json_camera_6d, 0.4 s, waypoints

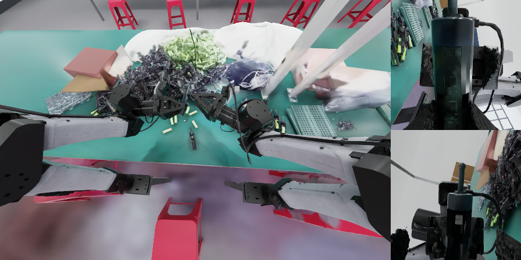R 13 -106 401, -86 -49 15, 9 15 98, 70. L -49 -85 409, 100 -3 -5, -5 -17 -98, 24. Camera 563, -3 -39 -92
{"right": {"position": [0.013, -0.106, 0.401], "rotation": [0.503, -0.860, 0.082, 0.092, 0.148, 0.985], "gripper": 0.070}, "left": {"position": [-0.049, -0.085, 0.409], "rotation": [-0.026, -0.986, 0.167, -0.053, -0.166, -0.985], "gripper": 0.024}}

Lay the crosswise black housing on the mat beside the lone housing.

{"right": {"position": [-0.013, -0.112, 0.415], "rotation": [0.475, -0.871, 0.125, 0.079, 0.183, 0.980], "gripper": 0.070}, "left": {"position": [-0.049, -0.085, 0.408], "rotation": [-0.026, -0.986, 0.164, -0.053, -0.162, -0.985], "gripper": 0.000}}
